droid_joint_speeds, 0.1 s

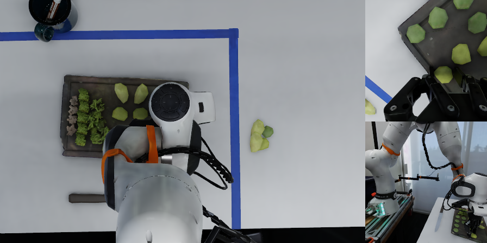R joints 6 37 -8 -126 10 162 38, 535 -29 27, 0 -1 -100, 74 68 0, 44. Camera 450 -32 1117, 7 -1 -100, -15 -99 0

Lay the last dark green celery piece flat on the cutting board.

[0.00, -0.21, -0.10, -0.11, 0.06, -0.12, 0.13, 0.51]
